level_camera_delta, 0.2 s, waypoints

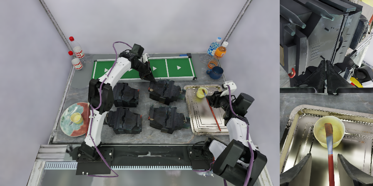R 392 740 400, -23 37 90, 97 5 22, 35. L 62 716 509, 69 73 5, 73 -69 1, 0. Camera 853, -3 87 50, 100 3 0

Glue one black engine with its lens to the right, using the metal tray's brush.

R499492503506496497499 L506479499501502494500
